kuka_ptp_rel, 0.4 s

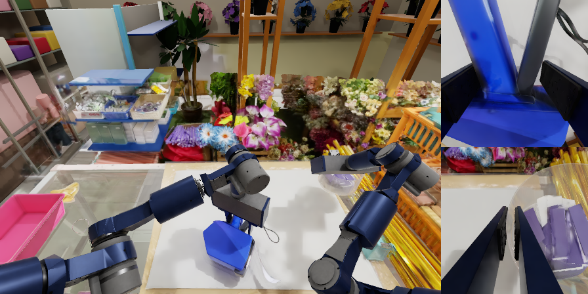R joints -59 121 130 -111 -16 83 -44, 664 -344 158, 66 0 -75, 0 -100 0, 7. L joints -136 -124 149 -54 -20 97 -37, 501 -46 80, 12 -6 -99, -50 -87 0, 65. Torso joints 646. Base. Camera 111 1 659, 81 2 -58, 1 -100 -2

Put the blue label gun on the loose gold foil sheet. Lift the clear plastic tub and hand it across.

R: GRIP(0.0)
L: PTP_REL {A1 1.96, A2 -0.83, A3 -1.31, A4 2.04, A5 3.19, A6 -1.94, A7 1.65}
L: GRIP(25.1)
